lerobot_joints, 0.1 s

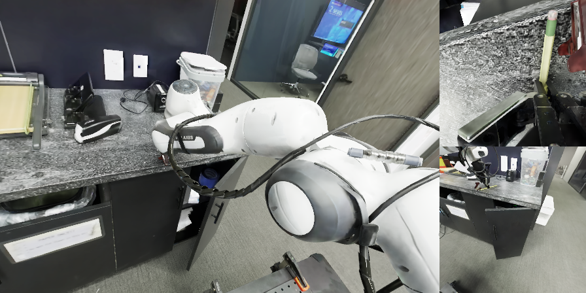R joints 14 64 -2 -58 -11 142 29, 846 169 14, 36 -6 -93, 15 99 -1, 7. Camera 185 362 566, 69 -43 -58, -36 -90 24
{"j1.pos": 13.8, "j2.pos": 63.9, "j3.pos": -1.8, "j4.pos": -58.5, "j5.pos": -11.0, "j6.pos": 142.3, "j7.pos": 29.1, "grip.pos": 8}

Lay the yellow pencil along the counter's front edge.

{"j1.pos": 13.6, "j2.pos": 61.4, "j3.pos": -1.5, "j4.pos": -59.8, "j5.pos": -10.8, "j6.pos": 141.0, "j7.pos": 28.4, "grip.pos": 0}
